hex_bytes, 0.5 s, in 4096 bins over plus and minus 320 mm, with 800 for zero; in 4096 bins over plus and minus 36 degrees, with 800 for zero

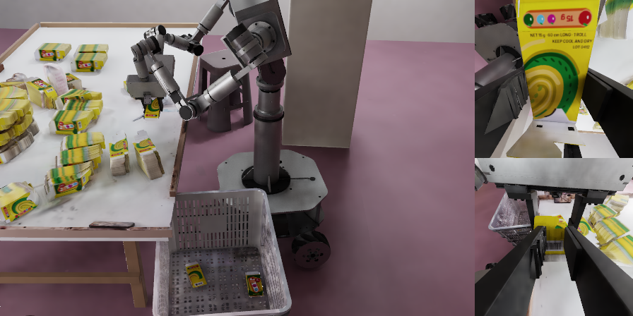R -343 910 1816, -4 57 -82, -100 1 5, 22. L -343 961 1775, 7 94 33, -100 5 6, 54. Base. Camera 1178, 0 56 83, 100 0 0

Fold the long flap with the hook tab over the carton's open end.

7FF80083480180180FB598027FF80080080080045A800800800
